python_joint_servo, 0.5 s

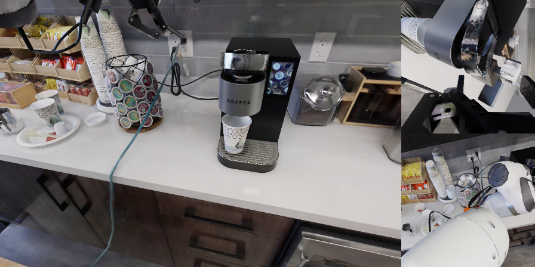R joints -42 -10 -5 -129 -45 172 129, 483 -459 431, 48 -65 -59, 49 -36 80, 71. Camera 56 -606 483, 76 23 -60, 27 -96 -3
arm.servo_j([-0.732, -0.167, -0.083, -2.252, -0.786, 2.996, 2.244])
arm.gripper.move(0.071)

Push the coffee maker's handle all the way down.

arm.servo_j([-0.732, -0.179, -0.074, -2.247, -0.736, 3.001, 2.189])
arm.gripper.move(0.089)
